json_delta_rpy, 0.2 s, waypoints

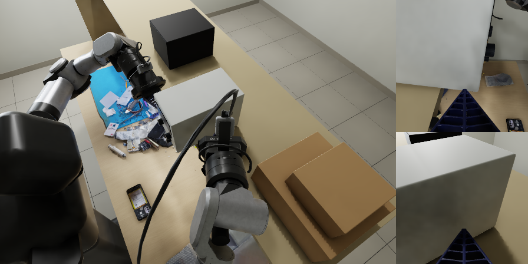R 503 -83 532, 48 82 -31, 87 -50 1, 0. L 392 106 476, 11 -94 -31, -99 -12 0, 0. Camera 261 -369 1060, 28 48 -83, 87 -49 1

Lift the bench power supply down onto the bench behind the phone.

{"right": {"position": {"x": -10.8, "y": 1.4, "z": -9.8}, "rotation": {"roll": 0.3, "pitch": 0.4, "yaw": 3.5}}, "left": {"position": {"x": 4.2, "y": -1.2, "z": -2.0}, "rotation": {"roll": -0.2, "pitch": 0.0, "yaw": -0.2}}}
